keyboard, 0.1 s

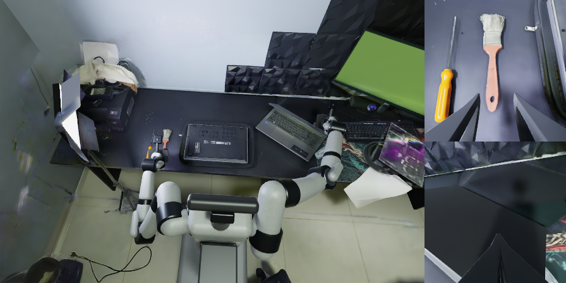R 588 982 745, 6 67 74, 99 8 -15, 0. L -264 1121 617, 4 72 70, 100 0 -5, 40. Camera 1191, 1 85 52, 100 -1 0

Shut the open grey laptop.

L> d2 r7 s6
